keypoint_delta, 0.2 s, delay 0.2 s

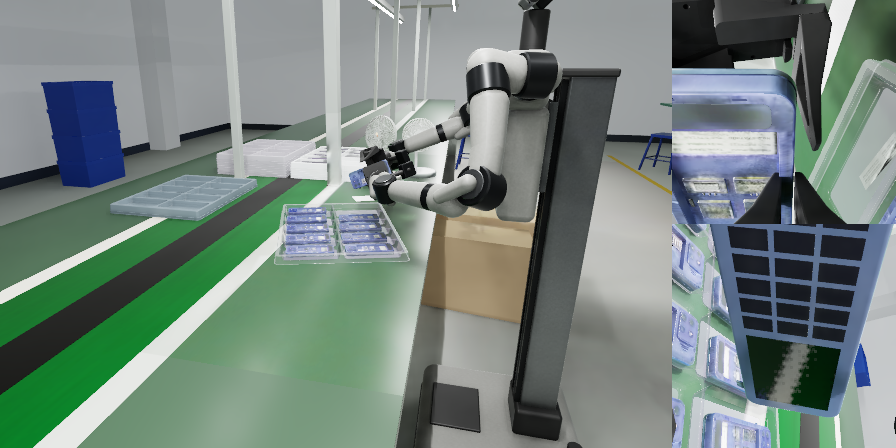R 105 326 1464, -49 19 -85, -41 -91 3, 89. L 125 333 1397, 2 23 97, 35 91 -22, 5. Camera 477, 0 32 95, 100 0 0

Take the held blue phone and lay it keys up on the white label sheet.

R497503486496486492497487508 L504507504499470509501479502
